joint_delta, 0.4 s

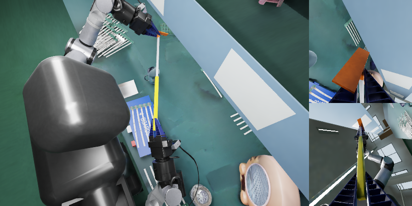R joints 14 -29 12 -123 -131 55 -65, 237 -11 349, 33 91 25, -48 39 -78, 18. L joints -20 58 37 -103 83 88 28, 457 375 405, 72 -38 -58, 45 -38 81, 14. Camera 142 -192 969, 19 37 -91, 89 -46 0

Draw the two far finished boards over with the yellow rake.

R487490469473554505425493 L499501501501496499498486
